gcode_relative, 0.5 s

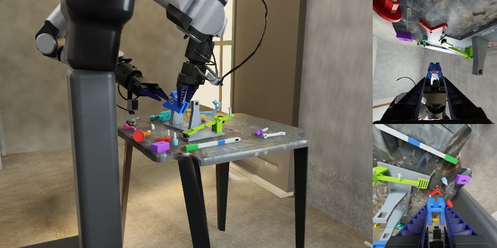R 236 -106 132, -20 9 -98, -84 -54 12, 36. L 189 -28 144, 44 -79 -43, 84 53 -12, 48. Camera -218 -1180 325, 39 90 -22, 92 -40 0

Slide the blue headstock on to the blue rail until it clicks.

T1 G91 G1 X0.5 Y0.4 Z0.5 A0.1 B-0.2 C0.0 S0.0
T2 G91 G1 X9.2 Y-15.6 Z-8.5 A0.1 B-0.1 C-0.1 S46.8
